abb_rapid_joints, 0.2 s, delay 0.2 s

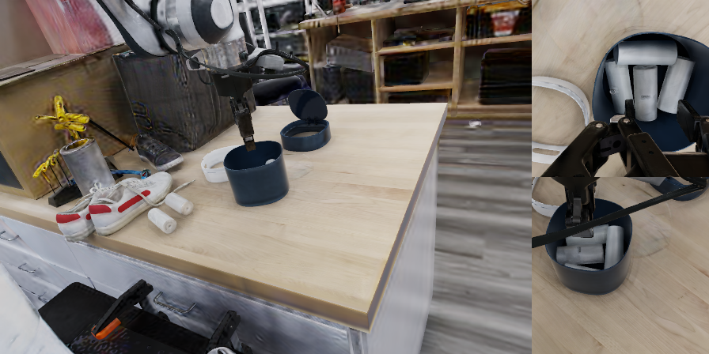R joints -13 17 17 -125 -9 141 -120, 559 41 125, 1 -2 -100, -77 -63 0, 45. Camera -29 -405 423, 72 52 -47, 48 -85 -20
MoveAbsJ [-12.6,17.3,17.1,-125.1,-8.7,141.2,-119.8], vmax, fine, tool0;
g_MoveTo 44.9;

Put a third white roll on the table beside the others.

MoveAbsJ [-13.0,17.2,17.3,-124.3,-8.3,138.9,-122.5], vmax, fine, tool0;
g_MoveTo 44.5;
